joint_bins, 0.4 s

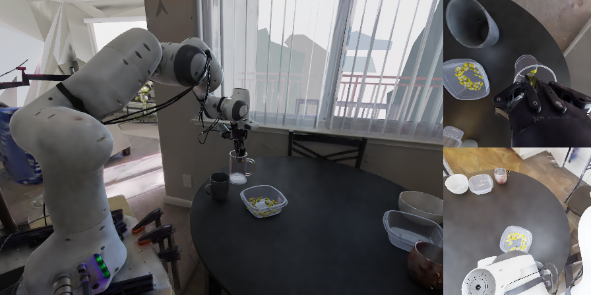R joints 20 55 3 -77 -4 132 50, 680 280 122, 1 -1 -100, 41 91 0, 16. Camera 21 -518 611, 53 76 -38, 82 -57 1

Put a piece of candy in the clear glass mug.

129 128 126 128 130 128 127 0
